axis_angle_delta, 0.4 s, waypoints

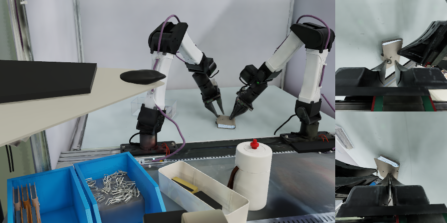R 219 -78 30, 20 57 -79, -27 -75 -61, 0. L 226 -23 51, 3 -52 -85, -27 -83 50, 23. Camera -1033 393 534, 93 -14 -35, -15 -99 0

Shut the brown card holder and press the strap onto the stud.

right position: -0.5 -0.6 -1.1; rotation: -0.94 0.35 0.00 2.6
left position: -0.1 -0.3 -0.9; rotation: 1.00 -0.08 0.01 2.1; gripper: 2.2
